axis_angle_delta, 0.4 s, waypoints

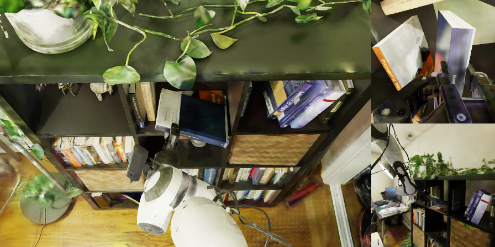R 565 130 497, 93 -18 -31, 25 -29 92, 26. Camera 76 118 1518, 45 -2 -89, -5 -100 0

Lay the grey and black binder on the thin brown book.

position: 3.6 -0.9 -6.3; rotation: -0.70 -0.65 0.29 15.5; gripper: 0.0
